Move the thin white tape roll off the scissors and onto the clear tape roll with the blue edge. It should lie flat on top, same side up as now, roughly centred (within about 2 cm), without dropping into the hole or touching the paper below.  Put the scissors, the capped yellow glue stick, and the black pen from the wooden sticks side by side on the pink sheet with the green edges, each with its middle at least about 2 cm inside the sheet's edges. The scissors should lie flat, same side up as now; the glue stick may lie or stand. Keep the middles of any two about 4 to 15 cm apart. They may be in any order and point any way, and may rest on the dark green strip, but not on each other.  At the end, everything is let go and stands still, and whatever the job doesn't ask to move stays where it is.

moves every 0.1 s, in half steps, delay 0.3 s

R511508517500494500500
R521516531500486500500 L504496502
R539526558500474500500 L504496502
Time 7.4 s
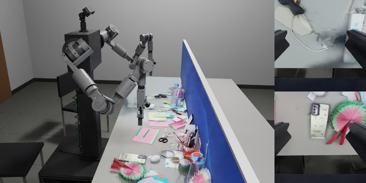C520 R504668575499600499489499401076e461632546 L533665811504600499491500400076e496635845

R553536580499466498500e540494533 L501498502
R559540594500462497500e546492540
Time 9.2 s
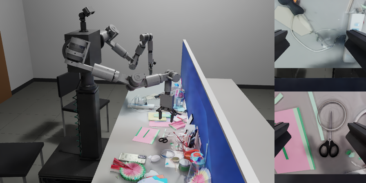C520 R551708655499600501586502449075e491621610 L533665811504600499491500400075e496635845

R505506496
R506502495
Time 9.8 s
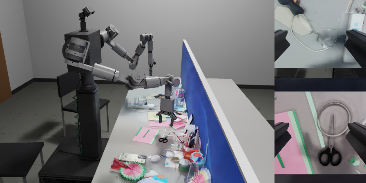C520 R552714655499600501586502449075e491621614 L533665811504600499491500400075e496635845

hold
hold
hold
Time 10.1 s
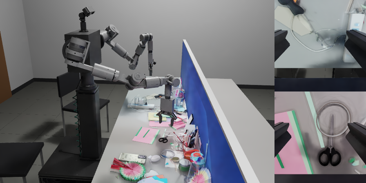C520 R552714655499600501586501449075e491621614 L533665811504600499491500400075e496635845

R496520501500500500460
R491542502500500500460
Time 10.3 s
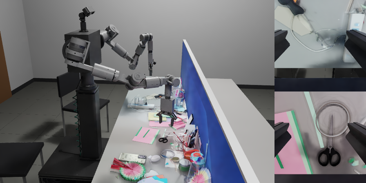C520 R552715655499600501586501449075e491621614 L533665811504600499491500400075e496635845

R491550502500500500460
R496552501500500500475
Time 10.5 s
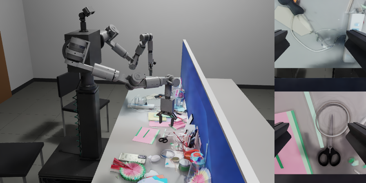C520 R552715655499600501586501449070e490621614 L533665811504600499491500400075e496635845

R498538501500500500494
R500524503
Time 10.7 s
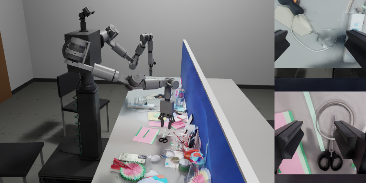C520 R552720655500600501586501449035e490622615 L533665811504600499491500400075e496635845

R498512501500500500482
R498502501500500500482
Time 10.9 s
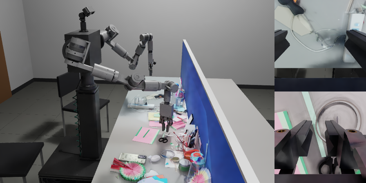C520 R551726655499600500586501449019e489623617 L533665811504600499491500400075e496635845

R500500500500500500493
hold
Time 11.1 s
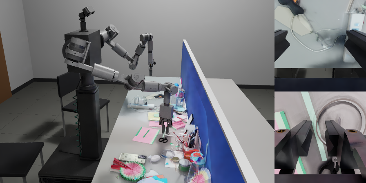C520 R551728655499600500586501449013e488623618 L533665811504600499491500400075e496635845

hold
hold
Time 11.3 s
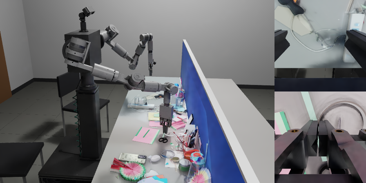C520 R551728655499600500586501449001e488623618 L533665811504600499491500400075e496635845

R499480498
R499458498
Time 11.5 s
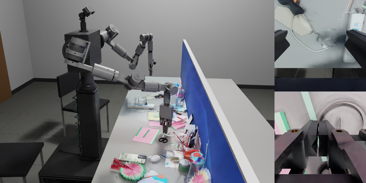C520 R551728655499600500586501449001e488623618 L533665811504600499491500400075e496635845

R497436470
R492422440502500499499
R488448401503500498499
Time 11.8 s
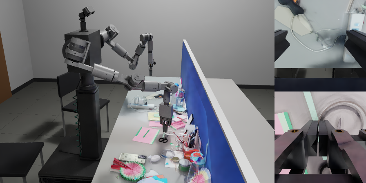C520 R551725656500600500587500450001e488623616 L533665811504600499491500400075e496635845

R485474378504500499499
R482486371504502499499e462536393
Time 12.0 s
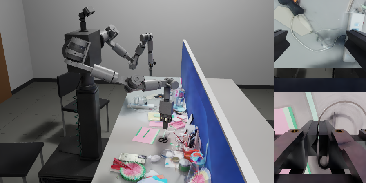C520 R551716652500600501587500450001e489625609 L533665811504600499491500400075e496635845

R481486373e456530400
R481486373503502498499
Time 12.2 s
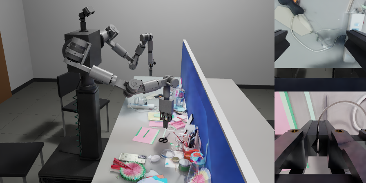C520 R549712641501600503587500450001e487628596 L533665811504600499491500400075e496635845

R481486373
R480492372503502498499
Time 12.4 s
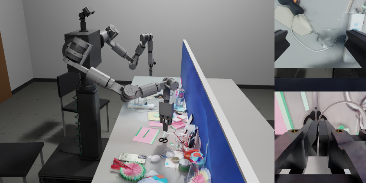C520 R547710627502600504587501450001e483632585 L533665811504600499491500400075e496635845

R481494373505502496499
R486512402
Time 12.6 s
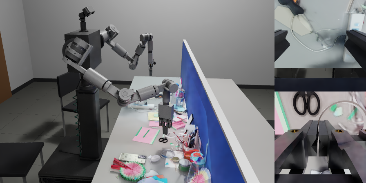C520 R546708614503600505586500450002e479633574 L533665811504600499491500400075e496635845

R492528436
R495534471
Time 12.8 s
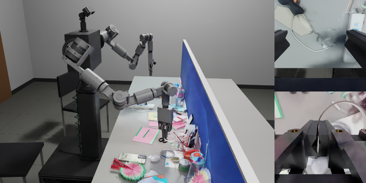C520 R543707600503600507586501450002e474633564 L533665811504600499491500400075e496635845

R497536492
R498522501
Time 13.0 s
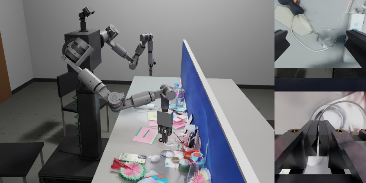C520 R542709591504600507586500449002e470633557 L533665811504600499491500400075e496635845

R500506500
hold
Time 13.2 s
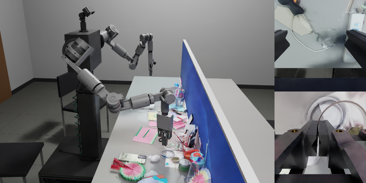C520 R542713588504600507586500449002e469634556 L533665811504600499491500400075e496635845

hold
hold
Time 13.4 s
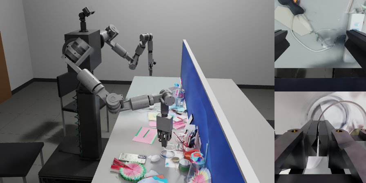C520 R542715589504600508586500449002e468634557 L533665811504600499491500400075e496635845

R500516510
R500532520
R501538517
R500540510
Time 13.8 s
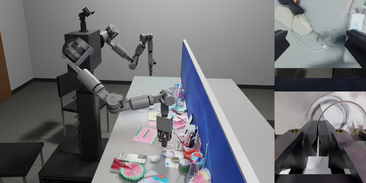C520 R542715589504600508586500449002e468635557 L533665811504600499491500400075e496635845

R500530503
R500522500
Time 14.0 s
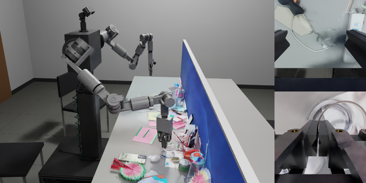C520 R542719591504600508586500449002e468636559 L533665811504600499491500400075e496635845

R500510500
R498502501
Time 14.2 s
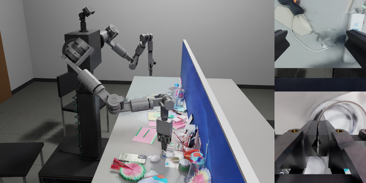C520 R542723592504600508586500449002e468637560 L533665811504600499491500400075e496635845

R498500501500500500520
R500500500500500500520
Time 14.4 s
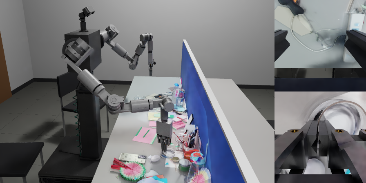C520 R542725592504600508586500449002e468637561 L533665811504600499491500400075e496635845

R500500500500500500516
hold
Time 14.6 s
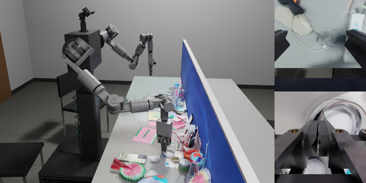C520 R542725592504600508586500449003e468637561 L533665811504600499491500400075e496635845

hold
hold
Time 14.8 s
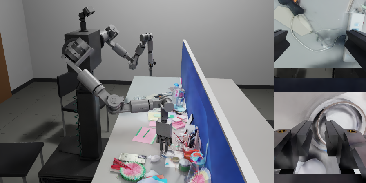C520 R542725592504600508586500449019e468637561 L533665811504600499491500400075e496635845

R500480500
R501460502
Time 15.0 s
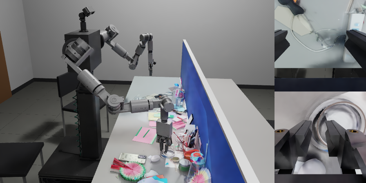C520 R542725592504600508586500449020e468637561 L533665811504600499491500400075e496635845

R501438524500500500509
R505418549498500501509
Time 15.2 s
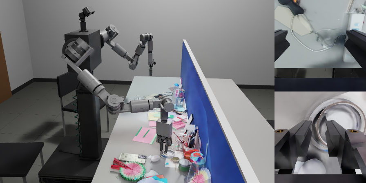C520 R542724592504600508586500449020e468637560 L533665811504600499491500400075e496635845

R511438584495498504526
R514466610494498505522
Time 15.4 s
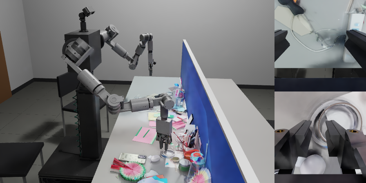C520 R542719593504600507586500449021e469636560 L533665811504600499491500400075e496635845

R512480622492498503538
R512484619492498503527
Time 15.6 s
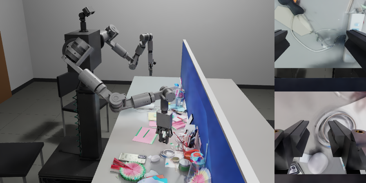C520 R542711599503600506586501449031e472634563 L533665811504600499491500400075e496635845

R509506588497498502518
R505526559
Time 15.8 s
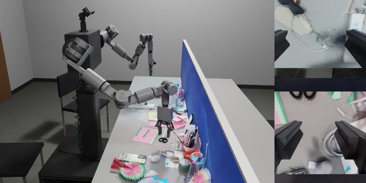C520 R544708612501600504586501449051e478633573 L533665811504600499491500400075e496635845

R502534526
R500534507
